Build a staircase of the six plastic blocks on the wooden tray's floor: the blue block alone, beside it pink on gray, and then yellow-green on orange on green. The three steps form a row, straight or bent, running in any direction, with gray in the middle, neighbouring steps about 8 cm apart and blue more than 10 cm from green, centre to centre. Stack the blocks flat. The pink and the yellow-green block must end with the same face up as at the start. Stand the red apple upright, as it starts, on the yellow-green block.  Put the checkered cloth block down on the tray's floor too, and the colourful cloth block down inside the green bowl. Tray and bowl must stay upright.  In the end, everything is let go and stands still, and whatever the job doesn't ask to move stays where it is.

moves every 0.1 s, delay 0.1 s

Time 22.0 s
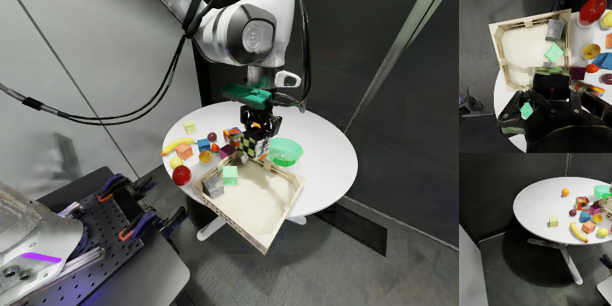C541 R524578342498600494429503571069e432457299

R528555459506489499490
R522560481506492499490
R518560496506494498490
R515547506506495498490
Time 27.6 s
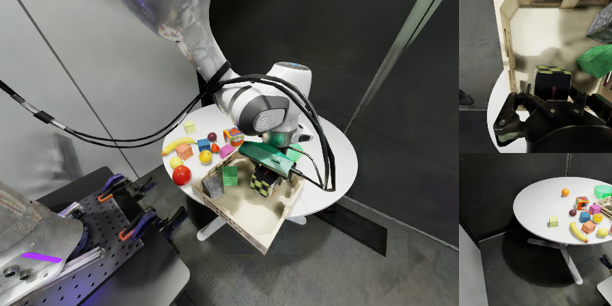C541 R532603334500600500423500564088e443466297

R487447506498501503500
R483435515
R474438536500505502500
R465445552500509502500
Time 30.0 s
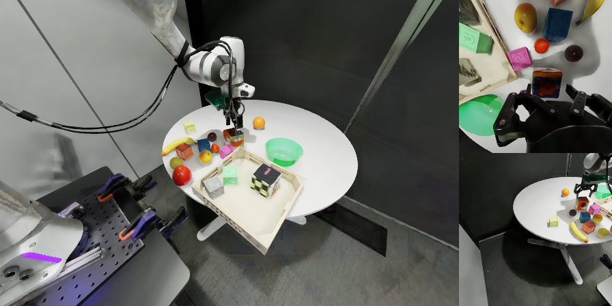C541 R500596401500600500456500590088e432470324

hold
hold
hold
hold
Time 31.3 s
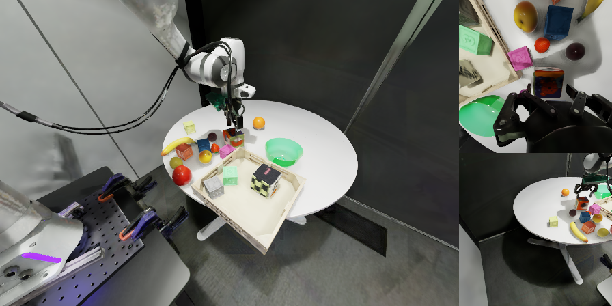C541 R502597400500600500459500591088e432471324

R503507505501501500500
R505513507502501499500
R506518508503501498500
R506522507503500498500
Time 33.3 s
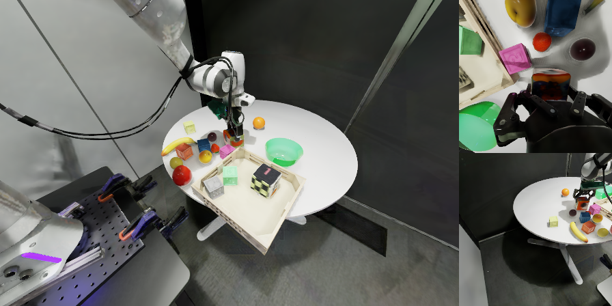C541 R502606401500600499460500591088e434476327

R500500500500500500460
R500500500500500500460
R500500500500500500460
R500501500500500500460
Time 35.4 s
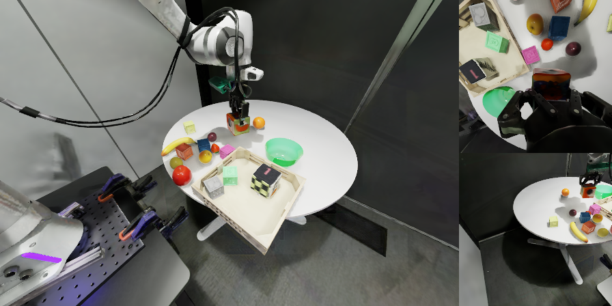C541 R511577393500600496460504592069e431466320

R574481449503493502490
R577492451503492503490
R576500460503493502490
R576506467504493501490
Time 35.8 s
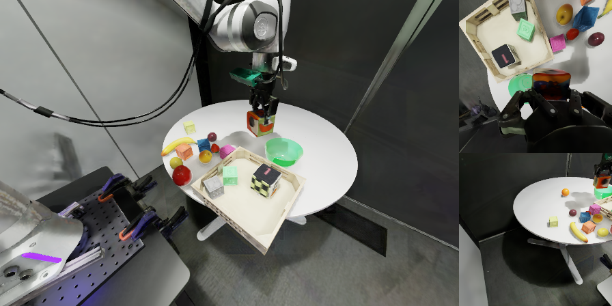C541 R536571373500600496456504590069e439471314

R564515478504494501490
R553523486505494501490
R535524496504495501490
R522522503504496501490
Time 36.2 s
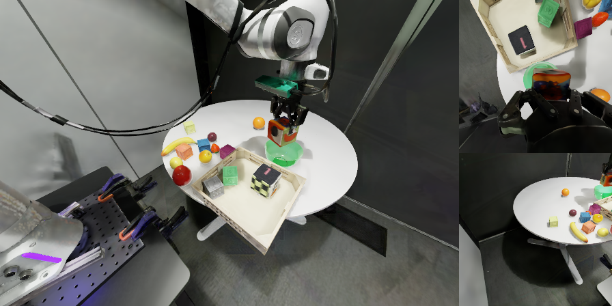C541 R550578366500600497453503588069e447480313

R513512506504497501490
R508503507504497500490
R507497506504497500490
R505494505504498500490
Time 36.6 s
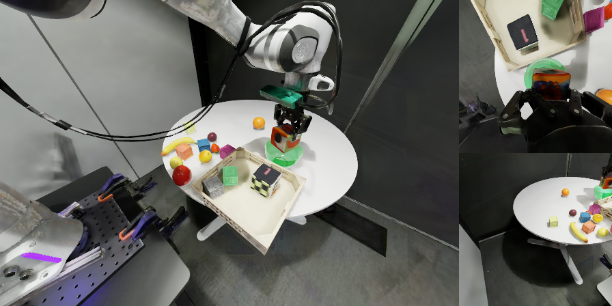C541 R552581367500600497453503588069e449484313

R505495505504498500490
R504496504503498500490
R503498503503498500490
R502499501
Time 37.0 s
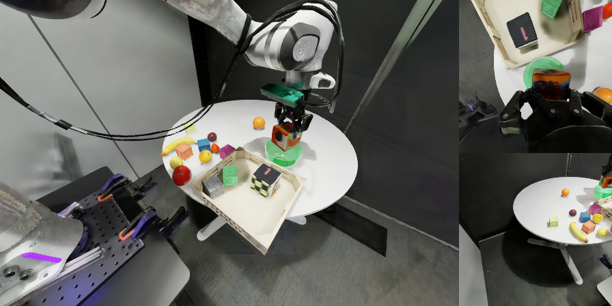C541 R552580368500600499452501588069e449484313

hold
hold
hold
R501501502
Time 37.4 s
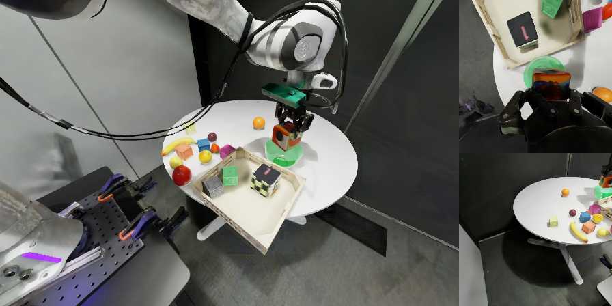C541 R553580367500600500451500587069e449484313

R501501502
hold
hold
hold
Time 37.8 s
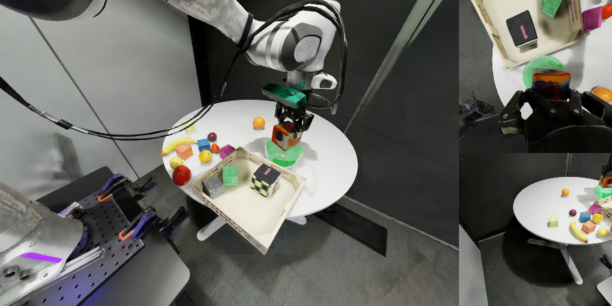C541 R553580368500600500451500587069e450484313

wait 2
R504508501
R509516502501500498490
R510526502501500497490
R509533502501500497490
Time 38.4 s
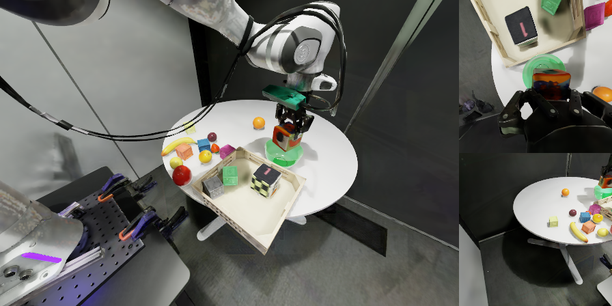C541 R554583369502600501451500587069e451486313

R505536501
R503536500
R502529499
R502522499
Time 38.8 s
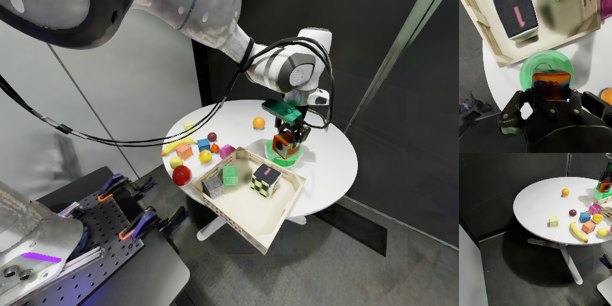C541 R555595369503600502451499587069e452491314

R497513496498500501490
R493508494497500503490
R494503494497500503490
R494500495497500503490
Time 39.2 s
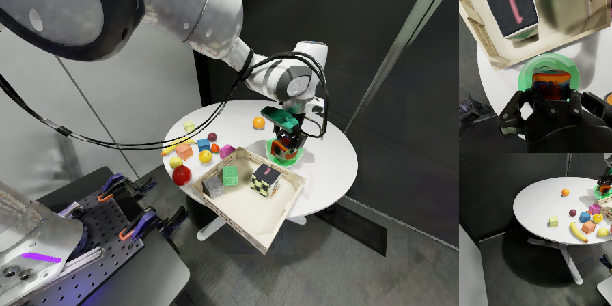C541 R554599369502600502451499587069e453493314

R495499495498500502490
R496498496
R496498496498500502519
R496498496498500502519
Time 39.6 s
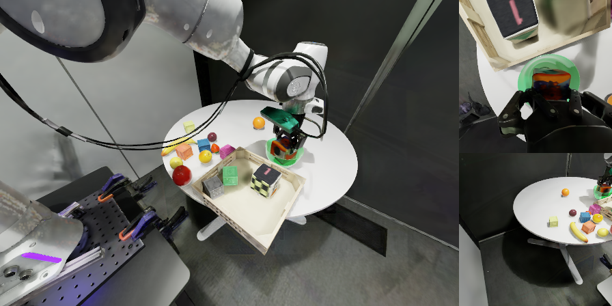C541 R554599368501600501451499587073e453493314

R497498496498500501519
R498499497498500501512
R499499497
R499499498
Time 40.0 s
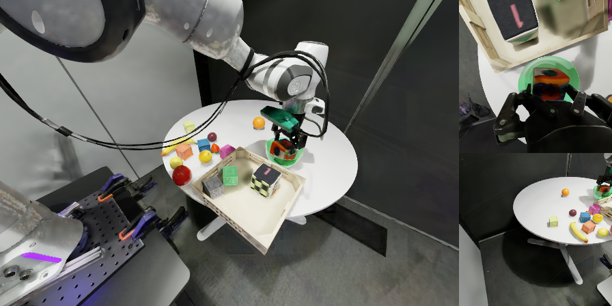C541 R553598368499600500451499587088e453493314

R500500499
hold
hold
hold
hold
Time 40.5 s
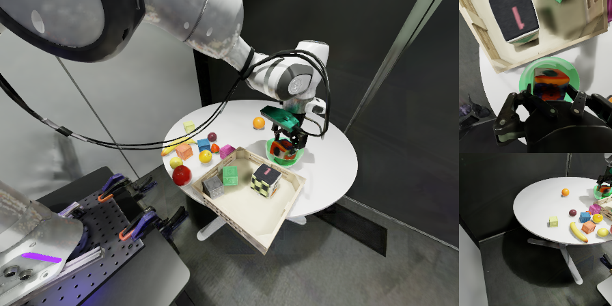C541 R553598368499600500451500587088e453493314

hold
R499493498
R497484497499500501500
R494472497
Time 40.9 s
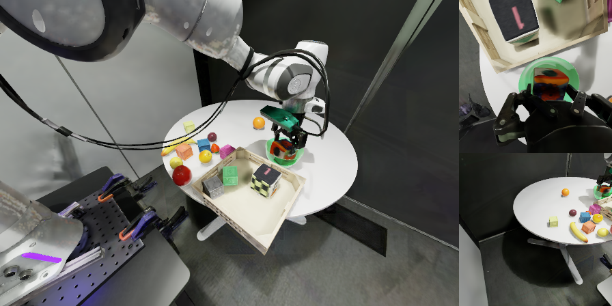C541 R553598368499600499451500587088e453492314

R492461497499500502500
R483447500499497502494
R474437503500494501494
R451447510500486501500
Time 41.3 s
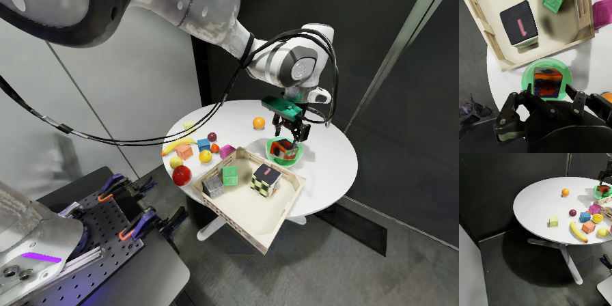C541 R552586368498600499450500587082e450486314

R430461514500478501500
R410485517500468502500
R400503518501460501500
R396515516502454500500
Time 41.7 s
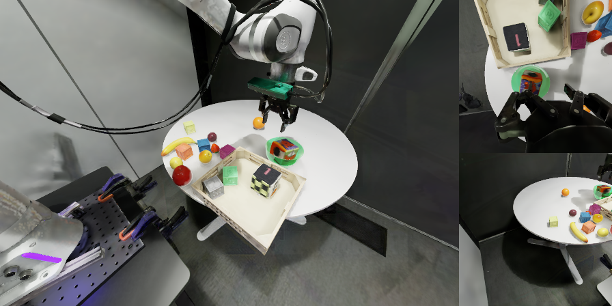C541 R533578376497600498429499570082e442473313

R395520514502451500500
R397519512502449499500
R399517513503448499500
R401515514503450499500
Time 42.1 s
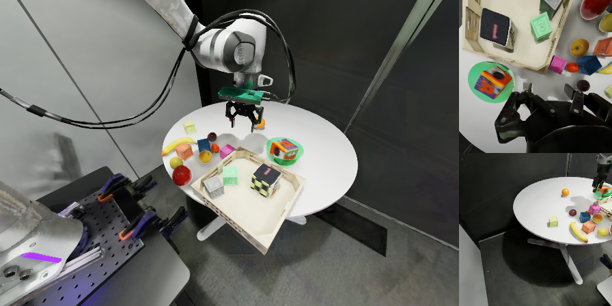C541 R504586383495600497404496526082e432463312

R403514515504452498500
R412517515504458497500
R420520515504464497500
R440524511504474496500
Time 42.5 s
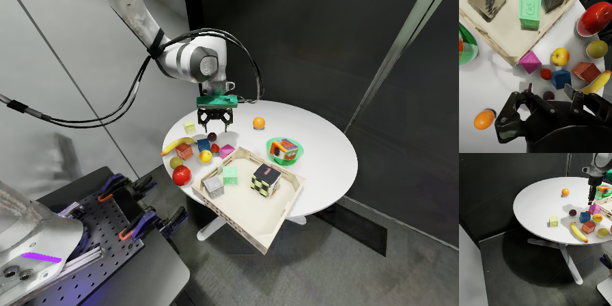C541 R476593390496600497402496482082e426458313

R456527509504482496500
R475523505504489497500
R488520504504493498500
R497513504504496498500
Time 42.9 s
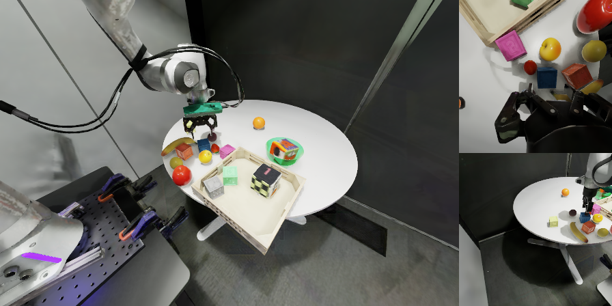C541 R465601392498600497405498468082e424458315

R501507504503498498500
R501502504503499498500
R500499505503499499500
R500498506503499499500
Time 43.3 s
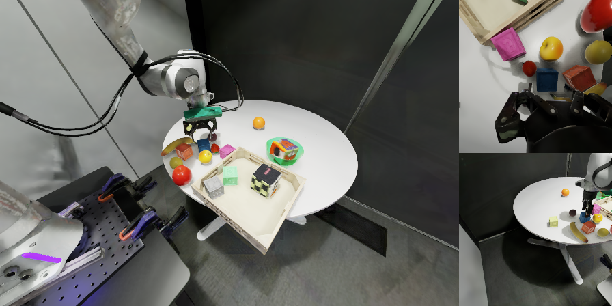C541 R465603391499600497406498467082e425459316

R500498506503499499500
R499498504503499499500
R498499502
R498500500
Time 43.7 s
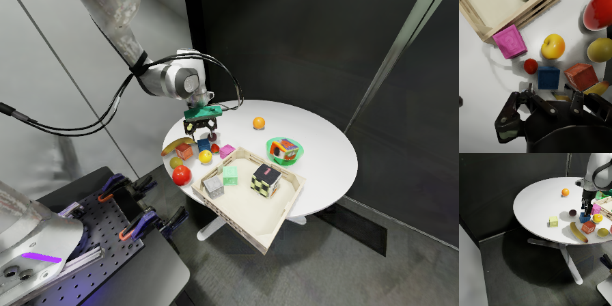C541 R465603393500600500406500467082e425459316

R498499498
R499499498
R500498499
R500498499
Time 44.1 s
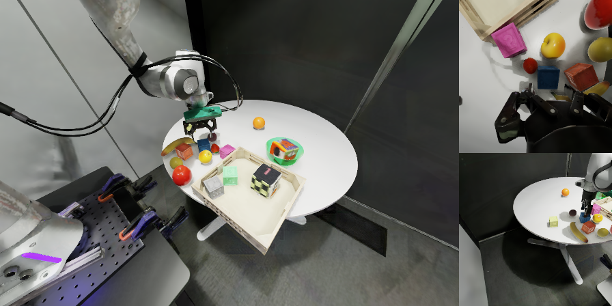C541 R465603393500600500406500466082e425459316

R500498499
R500498499
R500498499
R500498499
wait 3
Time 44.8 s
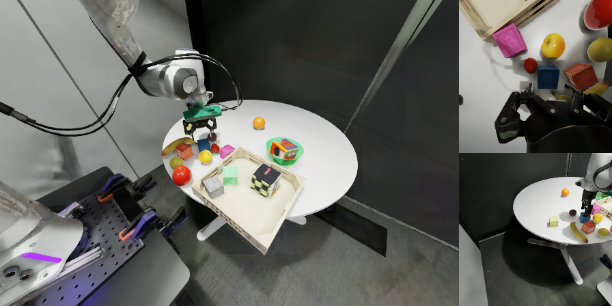C541 R465603393500600500406500466082e425459316

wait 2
R501508502501500500500
R502516504502501499500
R503520506503501499500
R504524507503501499500
R502522502500500500500
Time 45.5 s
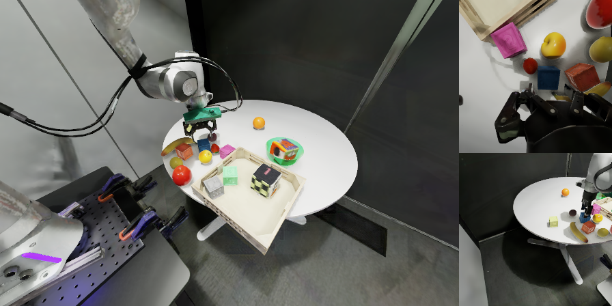C541 R465605393501600503406501467082e425459316

R499519497497500501500
R499514499497500500500
R500509501
R501507502
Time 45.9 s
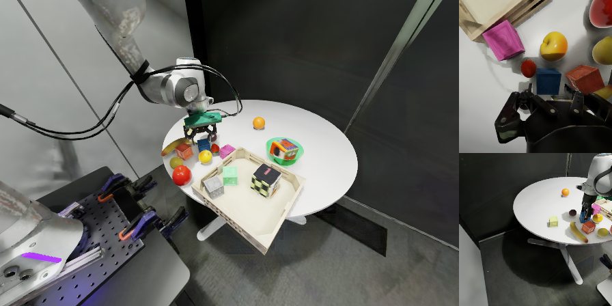C541 R464608391499600502406500466082e427461317

R501506502
R501506502498500499460
R501506502498501499460
R501506503498501500460
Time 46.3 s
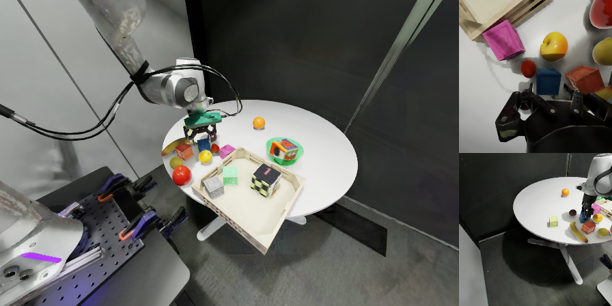C541 R464609391500600501406500466069e427461317

R501505503499501500460
R502503503499501500460
R502502502499501500460
R502503502500501500460
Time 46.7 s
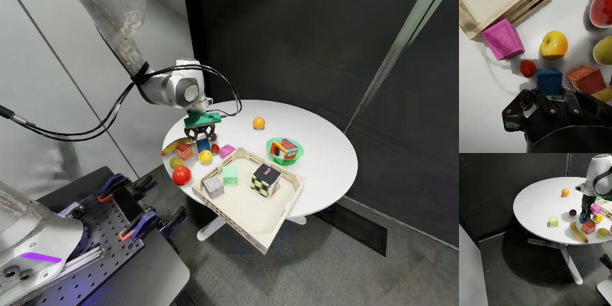C541 R464609392500600500406500466049e427461318

R502503502500500500460
R502503501
R502503501
R502503501
R502503501
R501495500
R500488498499500501490
R500476496
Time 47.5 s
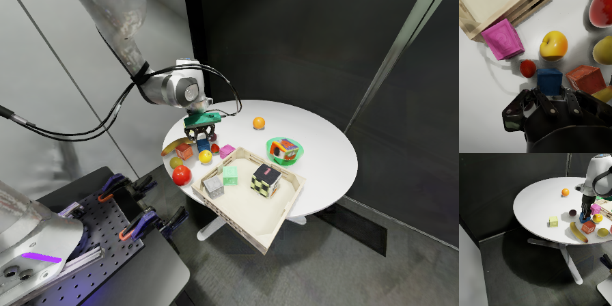C541 R464609392500600499406500467049e426461318

R498465495498500502490
R498444491499501502490
R499428488500502502490
R506422471501506501490
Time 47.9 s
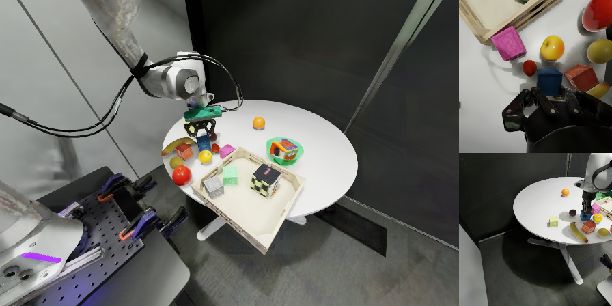C541 R466597391500600497405499470049e422456313

R512424454501510501490
R518445431500519501490
R522465416500527500490
R525484408500535500490
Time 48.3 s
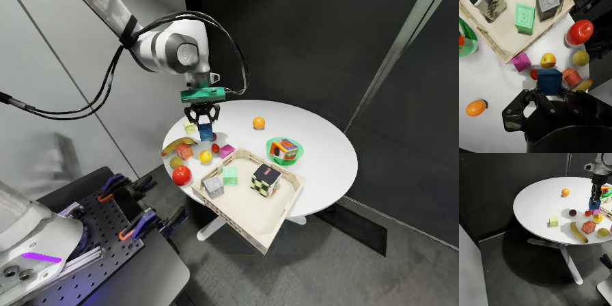C541 R476581375500600496400499490049e415448303

R526496407501541500490
R526500410502545499490
R527501414502546498490
R527501417502546498490
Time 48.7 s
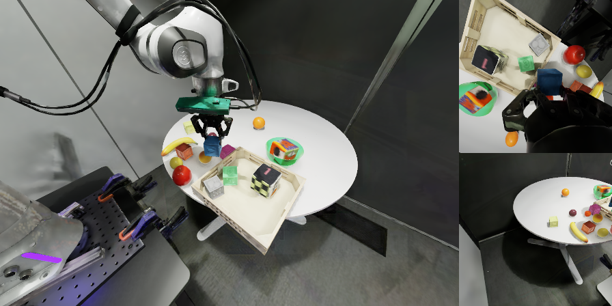C541 R486582350498600495404500529049e413445296

R528501419503544497490
R527504427504538497490
R526508434504533497490
R519516452505524497490
